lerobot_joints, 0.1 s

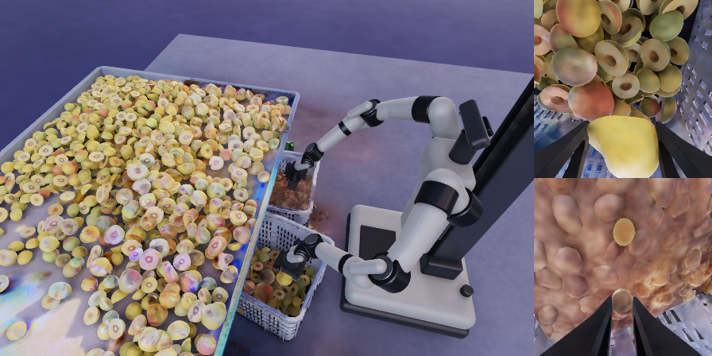R joints -55 30 -86 -59 5 23 -33, 497 -263 217, 21 -9 -97, 98 -1 21, 17. L joints -43 48 -72 -93 -25 28 -51, 433 221 227, 13 8 -99, -96 25 -10, 56. Camera 381 799 1399, 15 -66 -74, -97 -22 1
{"right_j1.pos": -55.3, "right_j2.pos": 30.0, "right_j3.pos": -86.2, "right_j4.pos": -59.0, "right_j5.pos": 4.7, "right_j6.pos": 22.8, "right_j7.pos": -32.7, "right_grip.pos": 19, "left_j1.pos": -42.8, "left_j2.pos": 47.8, "left_j3.pos": -71.8, "left_j4.pos": -93.2, "left_j5.pos": -25.1, "left_j6.pos": 28.3, "left_j7.pos": -51.0, "left_grip.pos": 62}

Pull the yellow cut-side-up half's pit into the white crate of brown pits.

{"right_j1.pos": -52.9, "right_j2.pos": 27.4, "right_j3.pos": -84.3, "right_j4.pos": -54.5, "right_j5.pos": 2.4, "right_j6.pos": 20.6, "right_j7.pos": -32.3, "right_grip.pos": 14, "left_j1.pos": -38.8, "left_j2.pos": 43.5, "left_j3.pos": -69.2, "left_j4.pos": -85.1, "left_j5.pos": -27.7, "left_j6.pos": 24.8, "left_j7.pos": -48.7, "left_grip.pos": 60}
